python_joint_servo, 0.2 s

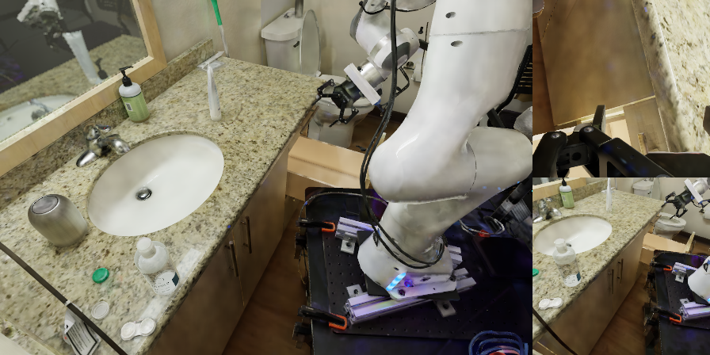R joints -77 22 -16 -125 56 113 -15, 479 139 29, -20 70 -69, 51 67 54, 88. Camera -356 276 608, 68 4 -73, 6 -100 0
arm.servo_j([-1.339, 0.383, -0.277, -2.181, 0.974, 1.971, -0.268])
arm.gripper.move(0.088)

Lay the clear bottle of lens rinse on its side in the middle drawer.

arm.servo_j([-1.163, 0.334, -0.216, -2.218, 1.020, 1.940, -0.088])
